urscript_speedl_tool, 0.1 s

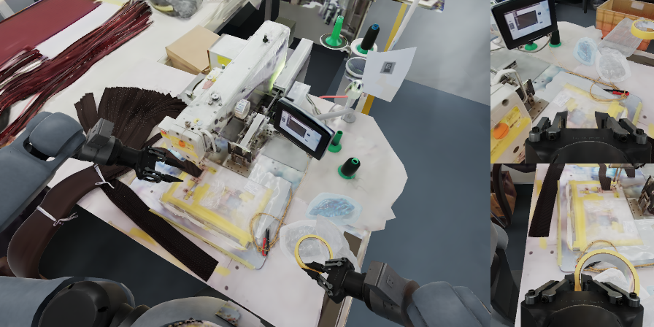R 152 661 80, -52 79 33, 54 0 84, 9. L -186 621 325, 75 66 2, 3 1 -100, 41. Camera 862, 0 87 50, 100 0 0

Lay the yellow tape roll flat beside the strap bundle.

speedl(in_tool([0.104, 0.011, 0.084, 0.00, 0.00, 0.00]), a=5) # right
rq_move(255) # right
speedl(in_tool([0.097, 0.030, 0.106, -0.22, -0.09, 0.27]), a=5) # left
rq_move(157) # left
